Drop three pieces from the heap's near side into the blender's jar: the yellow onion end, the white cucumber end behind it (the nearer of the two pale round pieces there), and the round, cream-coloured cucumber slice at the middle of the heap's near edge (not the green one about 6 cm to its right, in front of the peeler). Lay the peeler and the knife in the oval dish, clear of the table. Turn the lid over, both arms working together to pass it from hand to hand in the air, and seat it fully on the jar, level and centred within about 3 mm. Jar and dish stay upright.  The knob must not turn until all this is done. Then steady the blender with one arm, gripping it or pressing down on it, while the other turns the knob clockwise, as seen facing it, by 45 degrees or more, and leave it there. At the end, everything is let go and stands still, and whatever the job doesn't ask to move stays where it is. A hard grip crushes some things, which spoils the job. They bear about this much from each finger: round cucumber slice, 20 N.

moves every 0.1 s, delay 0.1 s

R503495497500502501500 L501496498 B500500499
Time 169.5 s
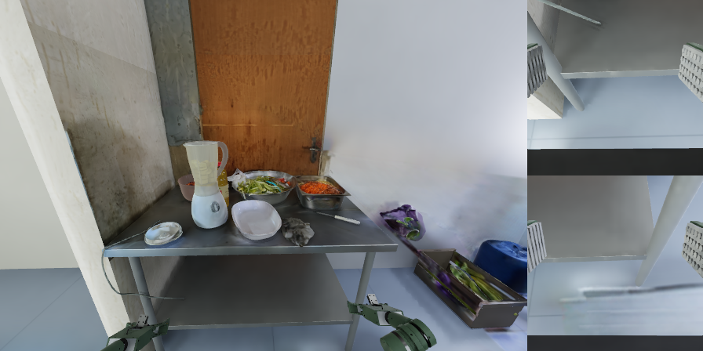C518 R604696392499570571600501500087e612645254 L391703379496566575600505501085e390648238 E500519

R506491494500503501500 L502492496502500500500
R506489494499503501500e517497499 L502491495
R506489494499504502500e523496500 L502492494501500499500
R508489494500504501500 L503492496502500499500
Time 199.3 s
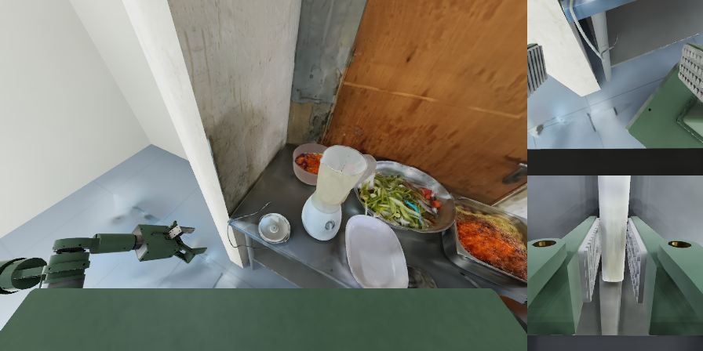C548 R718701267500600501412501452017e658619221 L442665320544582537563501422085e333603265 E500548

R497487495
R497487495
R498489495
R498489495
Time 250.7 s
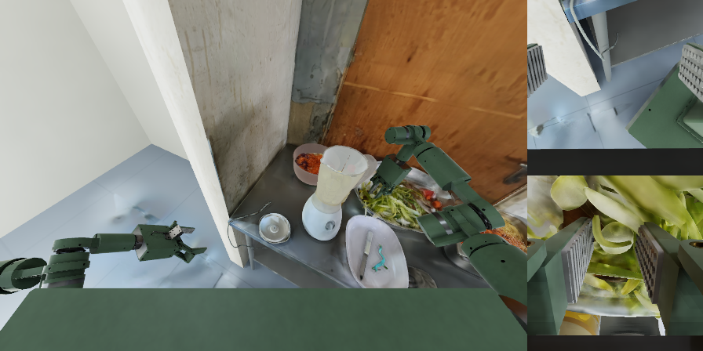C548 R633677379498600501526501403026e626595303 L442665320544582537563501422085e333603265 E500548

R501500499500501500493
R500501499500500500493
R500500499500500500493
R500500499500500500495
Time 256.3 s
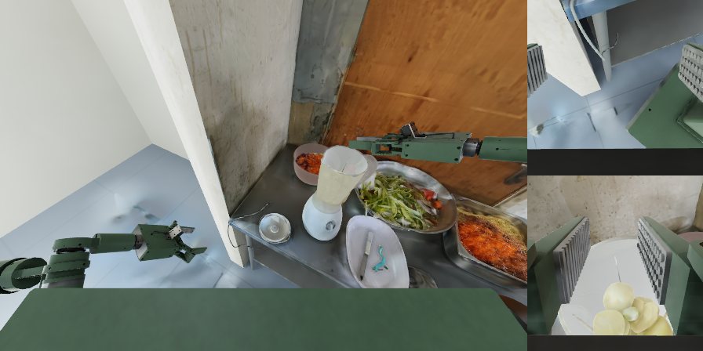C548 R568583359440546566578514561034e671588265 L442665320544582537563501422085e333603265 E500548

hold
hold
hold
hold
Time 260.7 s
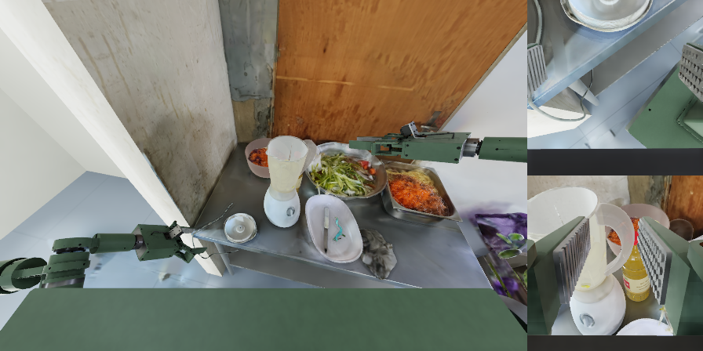C548 R568583356440546565577514562034e671588263 L442664316544582537564501423085e333603260 E500548

B498497478
B498497478
B498497478
B498497478
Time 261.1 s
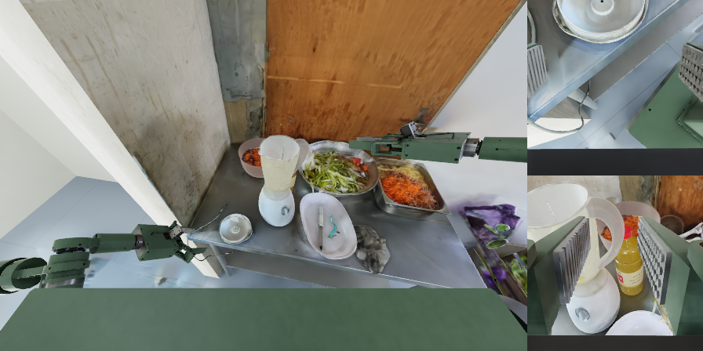C547 R570581357440546566578514561034e672586263 L444663318544582537563501422085e334601264 E500548

B497497479
B497497479
B497497479
B498497478
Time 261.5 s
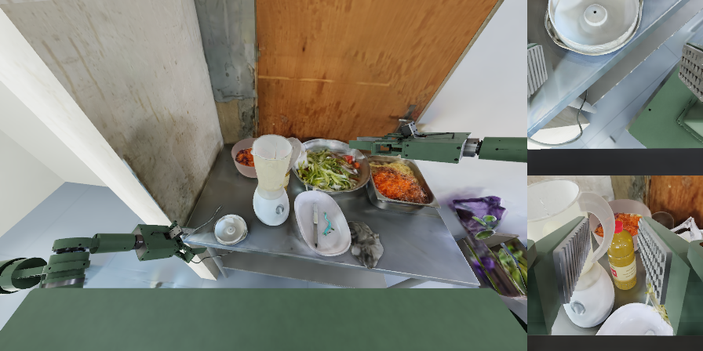C548 R569584357440546566578514561034e672588263 L443665317544582537563501422085e334604262 E500548

B498497478
B498497479
B498497479
B498497479
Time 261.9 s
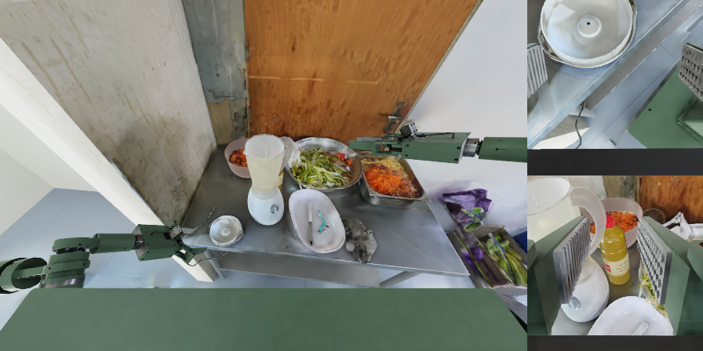C548 R569584357440546566578514561034e672588263 L443665317544582537563501422085e334604262 E500548

B498497478
B498497478
B498497478
B498497478
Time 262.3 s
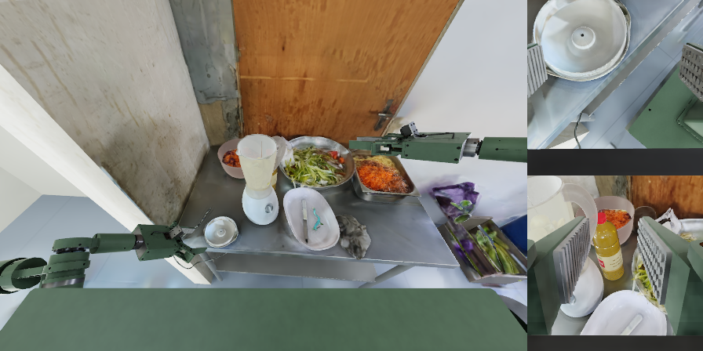C548 R566584356440546566578514561034e669588262 L441665316544582537563501422085e332604261 E500548

B498497479
B498497479
B498497479
B498497479
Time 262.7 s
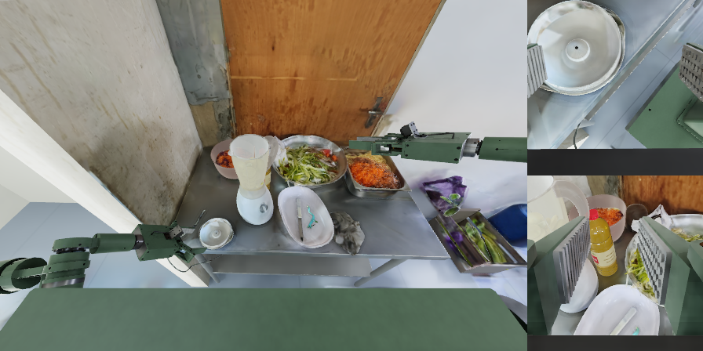C547 R571584358441546566578514561034e673588263 L445665320544582537563501422085e336604265 E500548

B498497478
B498497478
B498497478
B498497478
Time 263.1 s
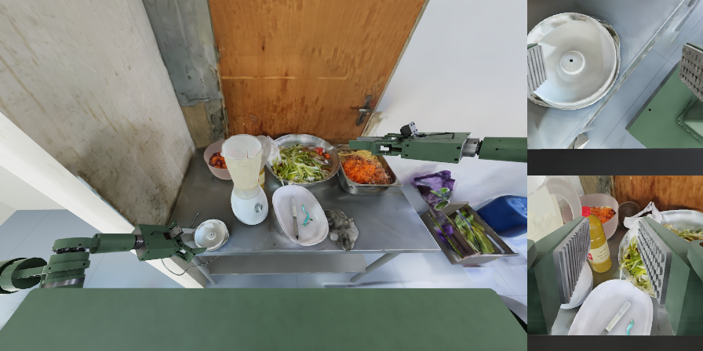C547 R571584358441546566578514561034e673588263 L445665320544582537562501422085e336604265 E500548

B498497478
B498497484
B499498490
B499498495
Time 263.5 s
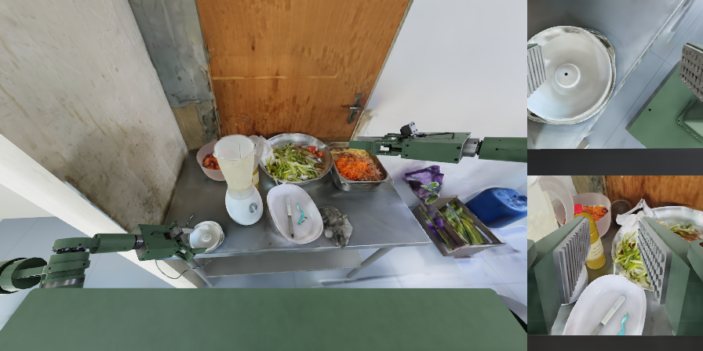C548 R570582357441546566579514560034e672587263 L444664320544582537562501422085e334602265 E500548

hold
hold
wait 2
L498501505500499501500e502503500
L491505521503496503500e508510502
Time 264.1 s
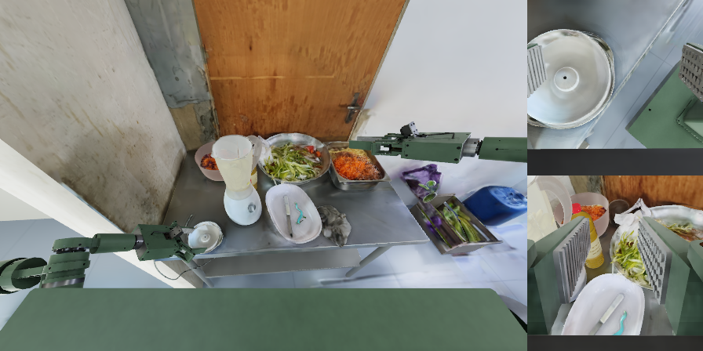C548 R569582358440546566578514561034e671587264 L443664320543582537563502422085e336604265 E500548

L483509541505493506500e516519504
L475512554505489509500e526527508
L468512563505485511500e534532511
L461513562501482511500e542534512
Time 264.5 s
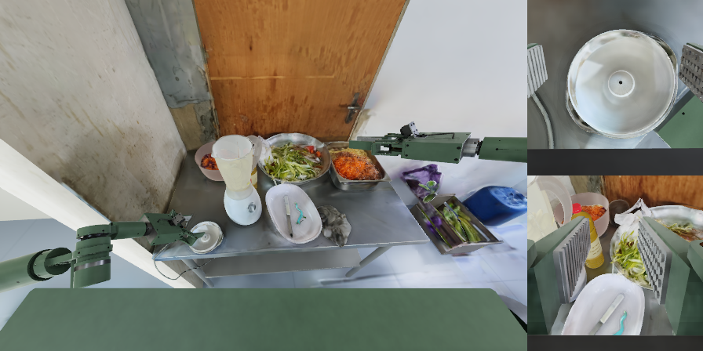C548 R569582358440546566578514561034e671587264 L431669342524584549574517435085e346613268 E500548

L458516552496480510500e549533512
L463518535491480507500e554530513
L471523515486480504500e558525512
L484526495481482502500e559520512
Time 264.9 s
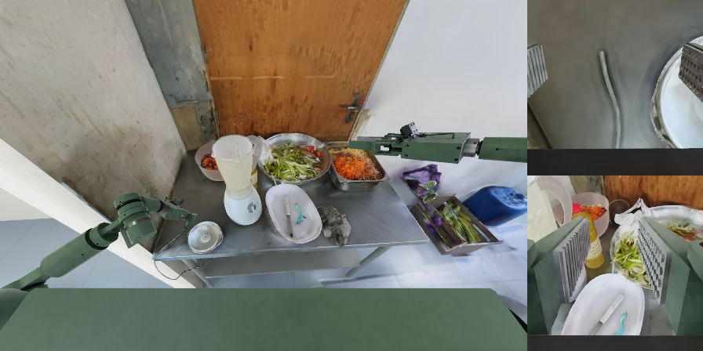C548 R569582358440546566578514561034e671587263 L414678358499591541588521457085e367626273 E500548

L499526479478487499500e558513511
L511522470478490496500e552508508
L518516467481494495500e542504506
L519511471485497495500e533502504
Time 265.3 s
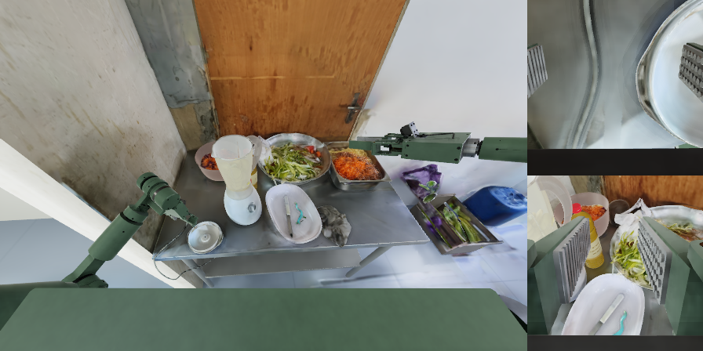C548 R569582358440546566578514561034e671587263 L416688345497600509594506467085e388631276 E500548

L513506482491498497500e520500503
L506501494496499499500e508499502
hold
hold
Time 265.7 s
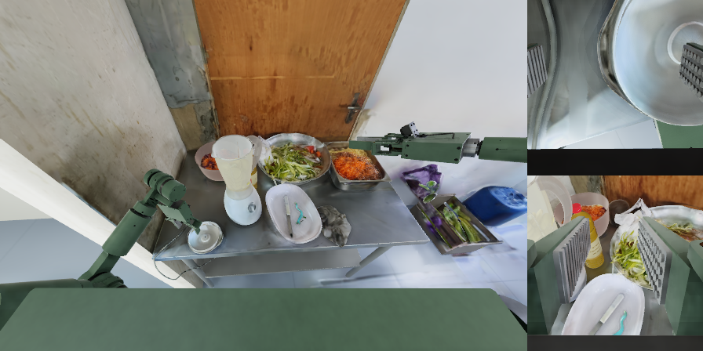C548 R569582358440546566578514561034e671587263 L419690341499600500595501469085e395631277 E500548

hold
hold
R500499500486511516511 L500501500500500500460
R500499500472521531511 L501503501500500500460
R499499500469523534509 L501507501500500500460
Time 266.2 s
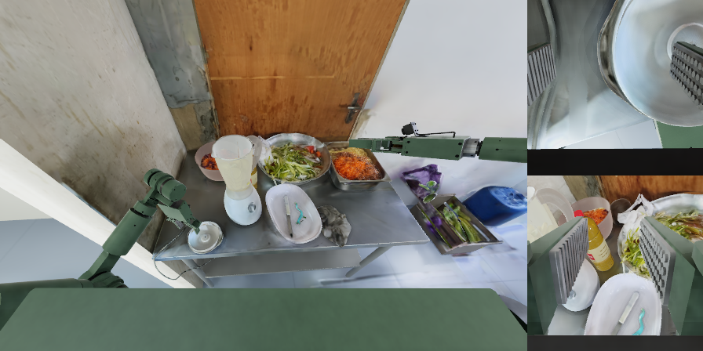C548 R570582358440545566579545541042e670589264 L419690341500600500595500469056e395631277 E500548

R499499500469523535500e488518508 L500510500500500500470
R500499500470523535500e487520507 L499508499500500500486
R499500499469523535500 L500505500500500500495
R499500499483512519500 L500502500500500500476
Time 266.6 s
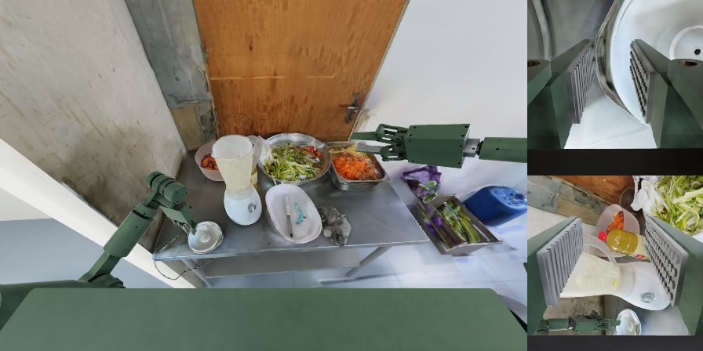C548 R570582358440544567545588482043e667594267 L420694341500600500595500469023e395632276 E500548

R499499500498502503500 L500500500500500500478
L500500500500500500489
hold
hold
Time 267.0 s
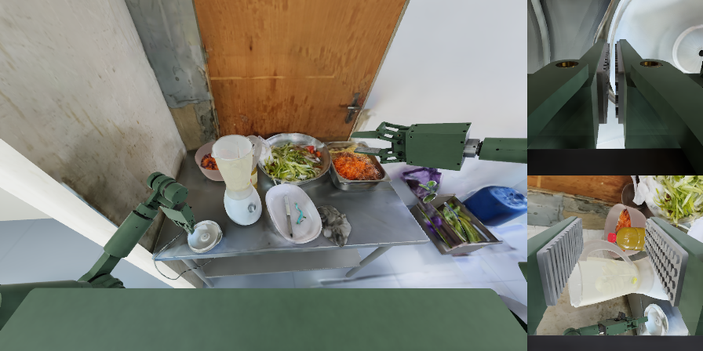C548 R570581358440544567542588480043e666595267 L420694341500600500595500469003e395632276 E500548

hold
R500500500489508512500 L500495500
R500500500479515523500 L500490500
R500499500481514522500 L500490500
R500499500483513520500 L500491500
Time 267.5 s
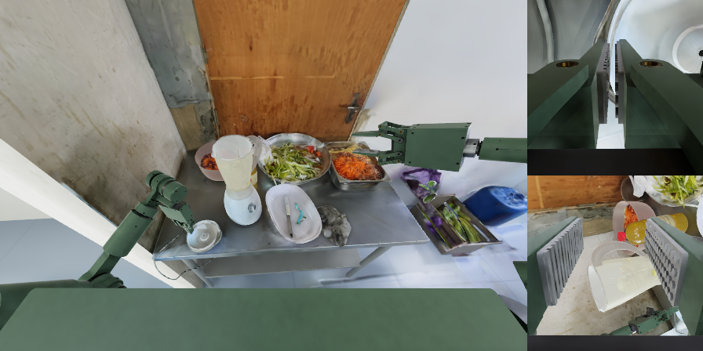C548 R570582359440543567513588455043e664597269 L419691341500600500595500468003e395631277 E500548

R500500500483513519500e491509506 L500491500
R500499500484512517500e491508507 L501492500
R499498500486510516500 L501493499
R499499500488509515500 L500495497
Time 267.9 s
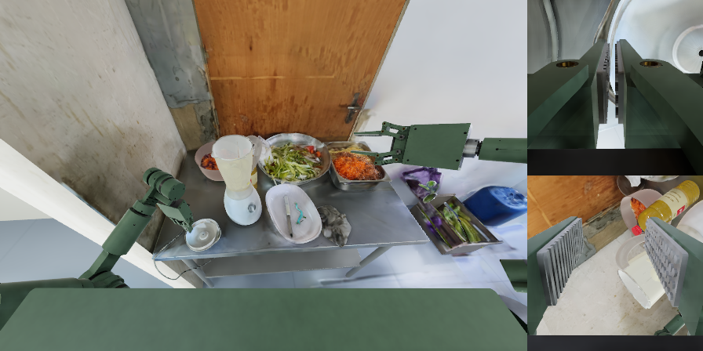C548 R570582359440543567480573435043e662599270 L419688340500600500595500468003e395631277 E500548

R500500500488509513500 L500496496
R500500500489508512500 L500497496
R500498500490507511500 L500497496
R500499500491507510500 L500498496
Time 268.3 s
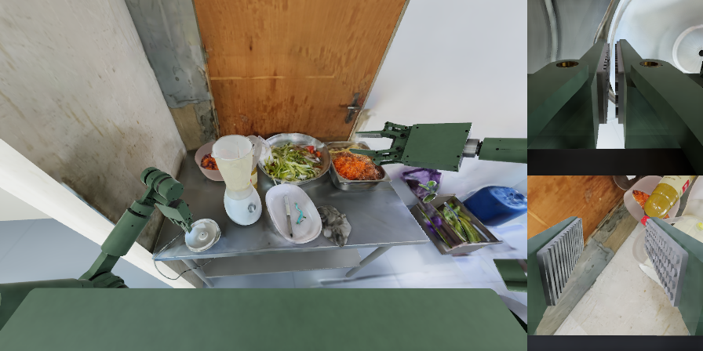C548 R571582359440544567459555428043e660601271 L419686339500600500595500468003e395631277 E500548

R500499501492506509500 L500498497
R500500500495504506500 L500498498
R500499500496504505500 L500498499
R500500500494504506500 L500497499
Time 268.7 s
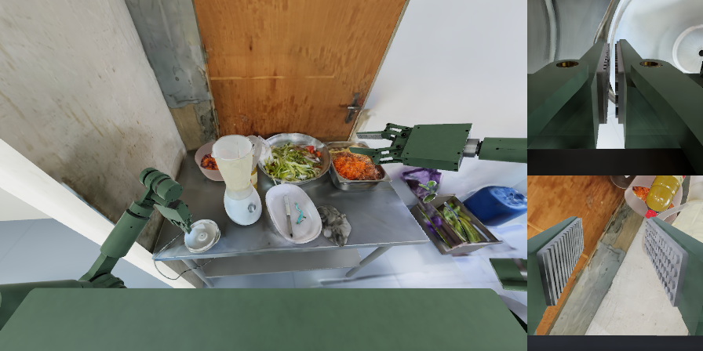C548 R571582359441543568447543427043e659602272 L419686338500600500595500468003e395631276 E500548

R500499500495504506500 L501497499
R500499500495504506500 L501497500
R500500500495504506500 L500497500
R500499500496503505500e494504503 L500497500
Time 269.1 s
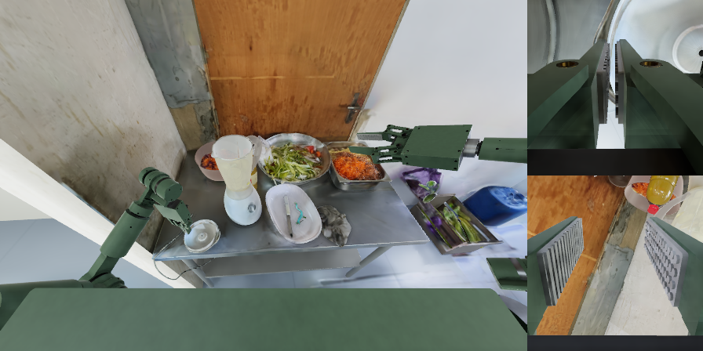C548 R571582359441543568439532427043e658603272 L419685338500600500595500468003e396631276 E500548

R500499500495503505500e494504504 L500497500
R499499500495504506500 L500497500
R500499500496504506500 L500497500
R500500500495503505500 L500497500
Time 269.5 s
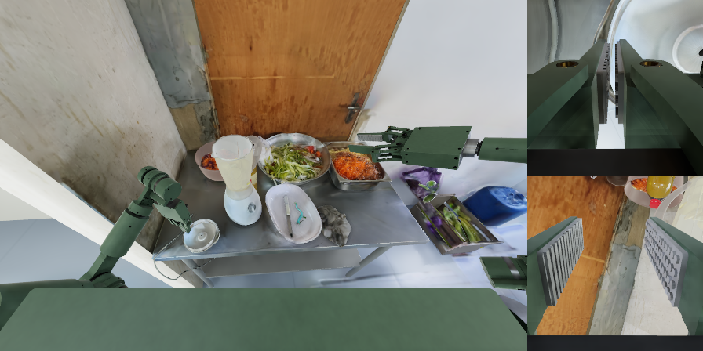C548 R571582359441543568433521429043e657604273 L419684338500600500595500468003e396631277 E500548

R500499500495503505500 L501498500
R500498500495504506500 L501497500
R500500500497503504500 L500498500
hold
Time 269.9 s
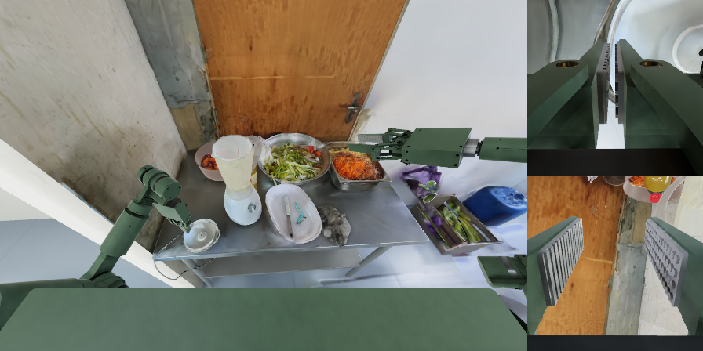C548 R571582359441543568428511431043e656605273 L419683338500600500595500468003e396631277 E500548

hold
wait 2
L509491503502503497497e503499500
L530471510507509488497e510499502
L547448517512514480497e517498503
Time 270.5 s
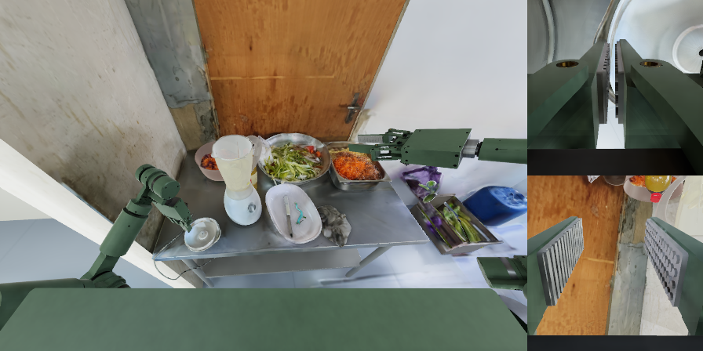C548 R571582359441543568428511431043e656605273 L425677339508600505592494462003e398631278 E500548

L550435517516516478497e521496504
L543436514517515480497e520497503
L526457508512510488497e514497501
L509482503505503496497e506499500
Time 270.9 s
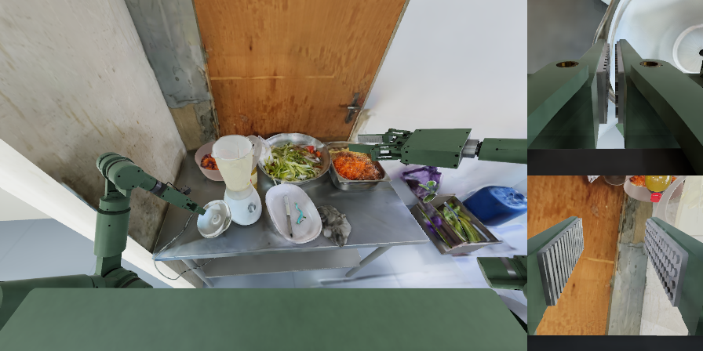C548 R571582359441543568428511431043e656605273 L443653345537591520579481441003e405630279 E500548

L501496500
hold
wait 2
R499500501499500500500e500499501
R497503503498502502500e498500502
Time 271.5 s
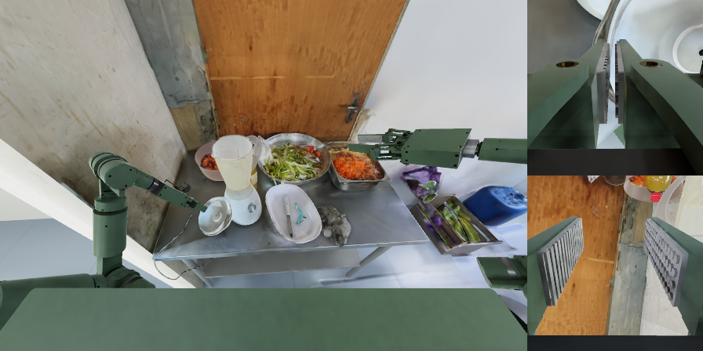C548 R571582359441543568428511431043e656605273 L443652345538590521578481441003e406629279 E500548

R494507507496503504500e497502501
R490512509494504505500e496503502
R488515511493506506500e494504502
R484519513492506508500e493506501
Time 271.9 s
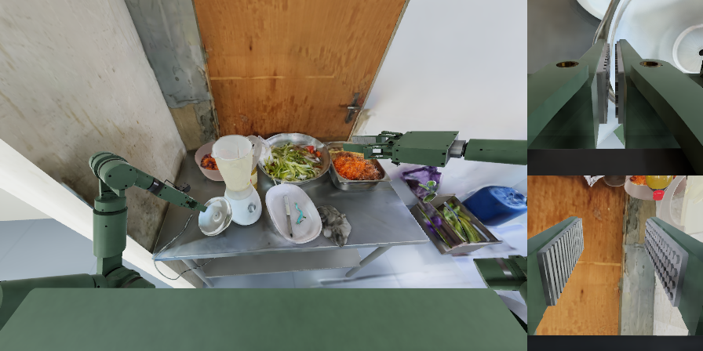C548 R567587363443544569423499436043e654606274 L443652345538590521578481441003e406629279 E500548

R481523514492507509500e491508500
R478526513491508510500e490508501
R474528511490507511500e489508502
R470531509490507511500e487509502
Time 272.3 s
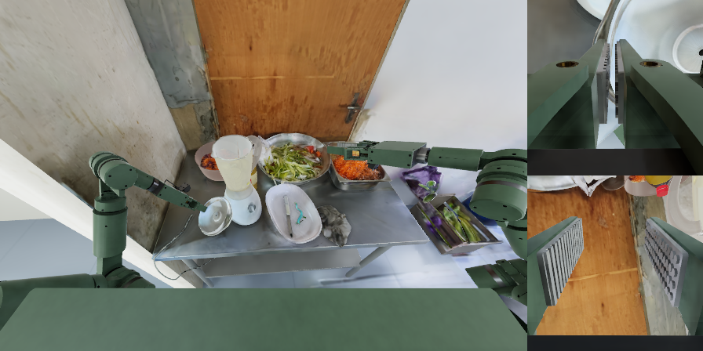C548 R558597369443544570418478447043e650610274 L443652345538590521578481441003e406629279 E500548

R466533506490507511500e486509502
R463534502490506511500e485510502
R460534497490505511500e484511501
R456533492490505512500e484511500
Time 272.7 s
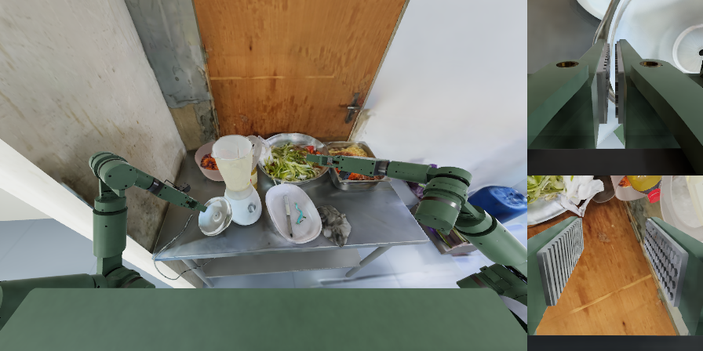C548 R542611370442544569419457460043e644615274 L443652345538590521578481441003e406629279 E500548

R452533487490504512500e484511499
R450532482491501512500e484511498
R450530476491500512500e484511496
R451528471491500511500e484511497
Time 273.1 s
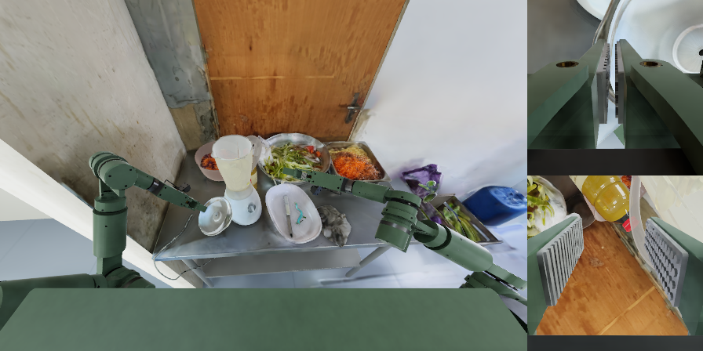C548 R521625363437541565428437471043e637620274 L443652345538590521578481441003e406629279 E500548

R450525467491498511500e484510497
R451523463491497510500e485509496
R454520460492496509500e485509496
R456517458492495509500e487508495
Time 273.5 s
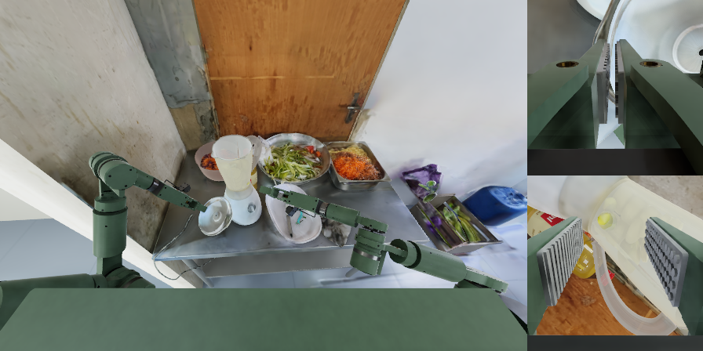C548 R499634347427538558441422477043e630624272 L443652345538590521578481441003e406629279 E500548

R461515459492496508500e488507495
R466513461493496507500e489506496
R472510464494495505500e491505496
R478508471496496504500e493504497
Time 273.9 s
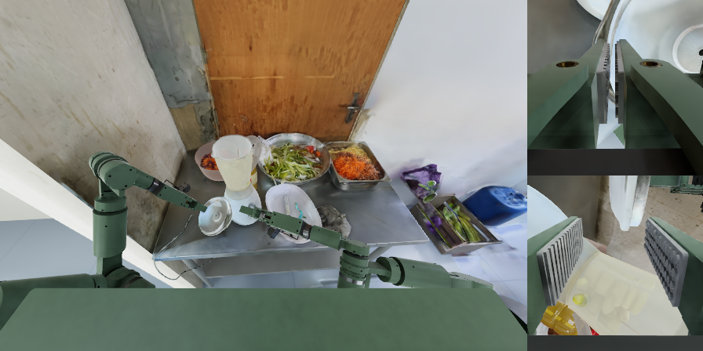C548 R483639330420535549452414482043e625627270 L443652345538590521578481441003e406629279 E500548

R484505479497498503500e495502498
R492504489498499501500e497501499
R497501496e499500500
hold
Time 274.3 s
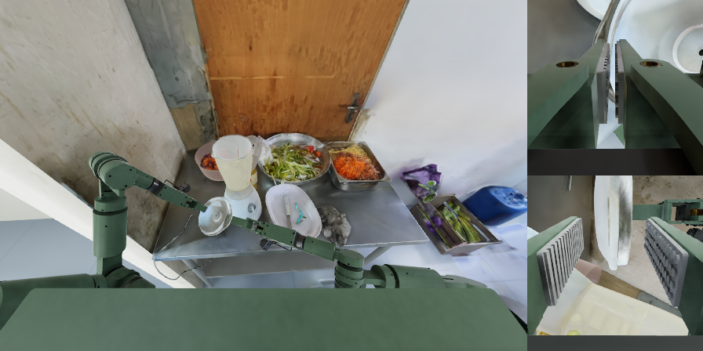C548 R479640324418533546455412483043e623628269 L443652345538590521578481441003e406629279 E500548

hold
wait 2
R495502503500500500482
R490504505500500500482
R488504506500500500488
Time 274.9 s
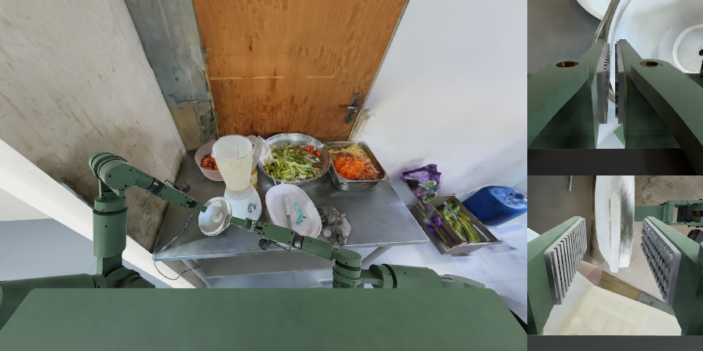C548 R477642325418534546455412484022e622628270 L443652345538590521578481441003e406629279 E500548

R492502504
R494502503
R492503504
R493502503500500500493
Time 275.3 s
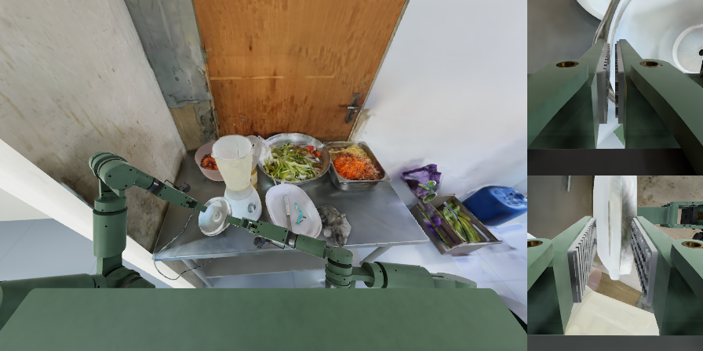C548 R473643327418534546455412484024e619628271 L443652345538590521578481441003e406629279 E500548

R495501502500500500493
R498501501500500500477
R500500500500500500483
R500500500500500500493
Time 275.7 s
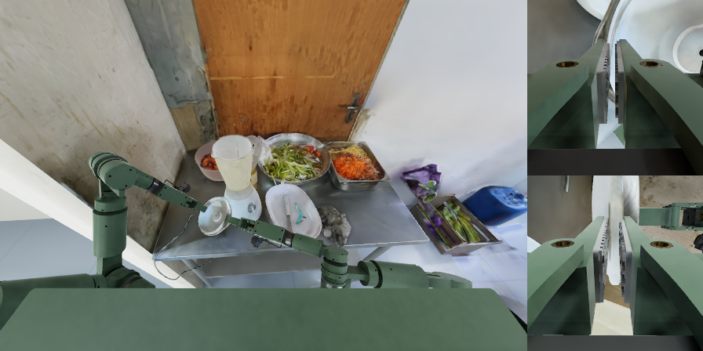C548 R472644328418534546455412484004e617628271 L443652345538590521578481441003e406629279 E500548

hold
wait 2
L500500500500500500525
L500500500500500500525
L500500500500500500522
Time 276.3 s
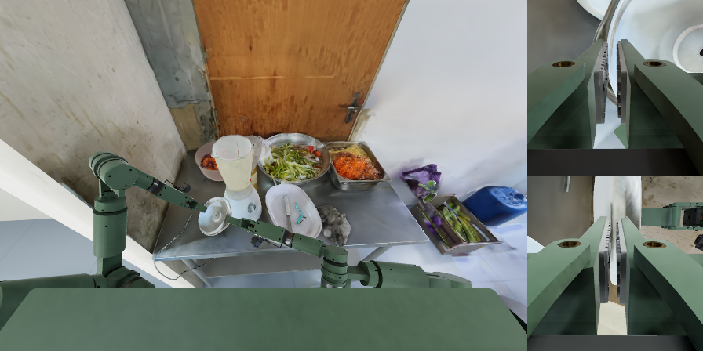C548 R472644328418534546455412484004e617628271 L443652345538590521578481441021e406629279 E500548

L500499500500500500507
hold
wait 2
L498495499
L497491498
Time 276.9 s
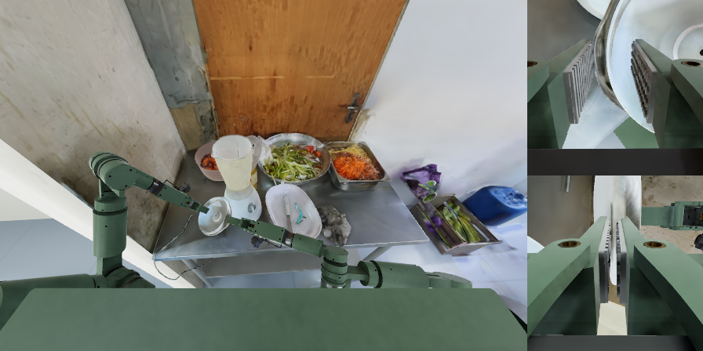C548 R472644328418534546455412484004e617628271 L443652345538590521578481441026e406629279 E500548

L497490499
L497491499
L497492499
L498494499
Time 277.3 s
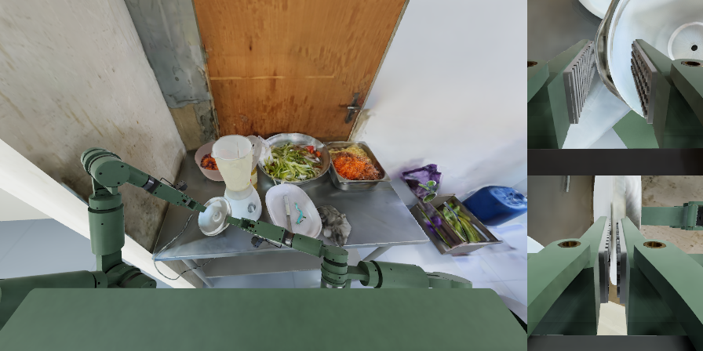C548 R472644328418534546455412484004e617628271 L441648344538590521578481441026e406628281 E500548

L498495499500500499536
L498494499500500499536
L498494499500500500526
L498495499500500500508
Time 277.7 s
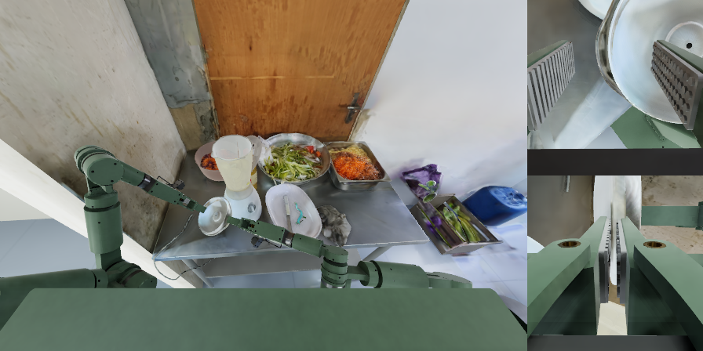C548 R472644328418534546455412484004e617628271 L441646344538590521578480441060e406627282 E500548

L498495499
L499495499
L499496500
L499496500
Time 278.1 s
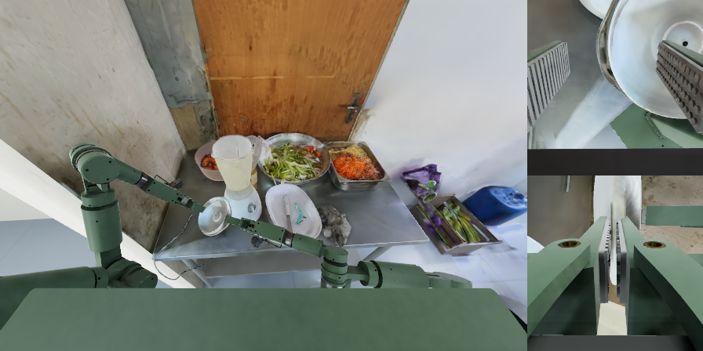C548 R472644328418534546455412484004e617628271 L440644343538590521578480441060e406626283 E500548

L499497499
L499497499
L499497500
L499497500
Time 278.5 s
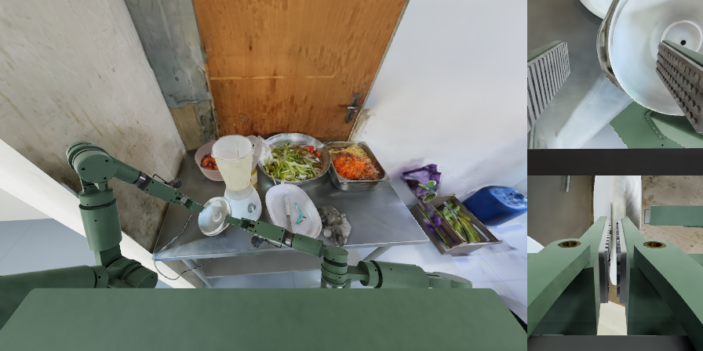C548 R472644328418534546455412484004e617628271 L439643343538590521578480441060e407626284 E500548

L499497499
L499497500
L499497500
L499497499
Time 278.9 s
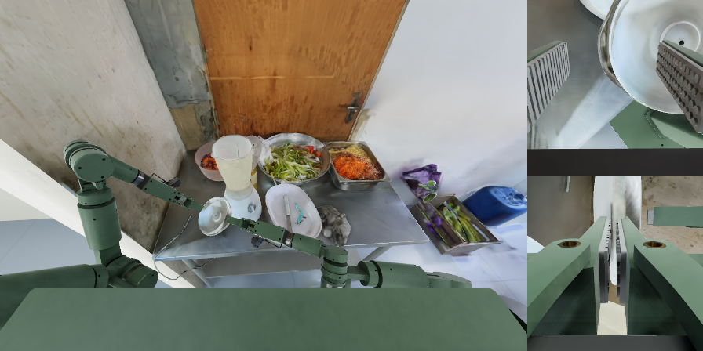C548 R472644328418534546455412484004e617628271 L439642343538590521578480441060e407626284 E500548

L500498499
L500498500
L499497500
L499497500
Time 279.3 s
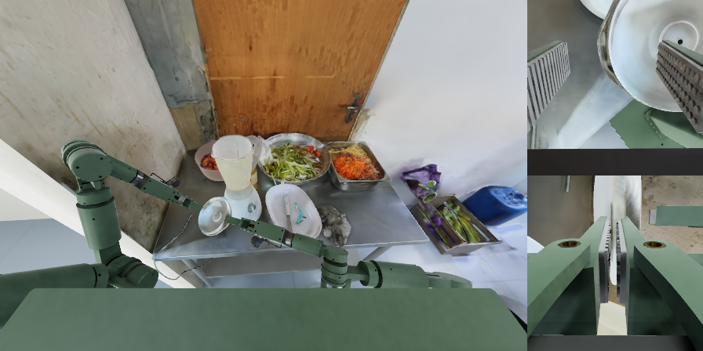C548 R472644328418534546455412484004e617628271 L439642343538590521578480441060e407625285 E500548

hold
hold
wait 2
L503477513507497500500e501492510
L511425539520491499500e504473530
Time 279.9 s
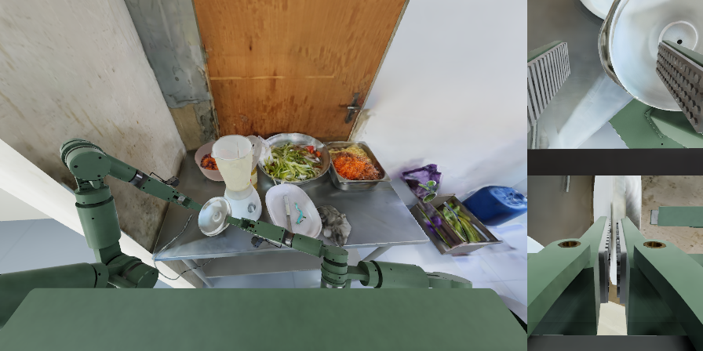C548 R472644328418534546455412484004e617628271 L439637345538589525580483442060e407622288 E500548

L517387548529488496500e507458543
L514402533525491494500e506464533
L506460511510497497500e503485513
L501492502
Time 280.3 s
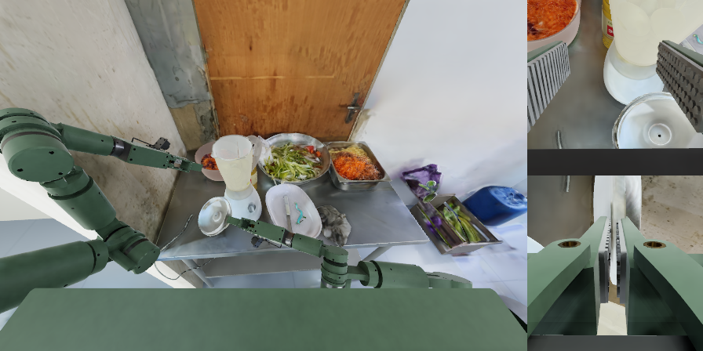C548 R472644328418534546455412484004e617628271 L444603359538574556586494449060e409611299 E500548

hold
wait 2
L517482512503498499500e507489508
L554442534511494498500e522463523
L579410542518493498500e532443529
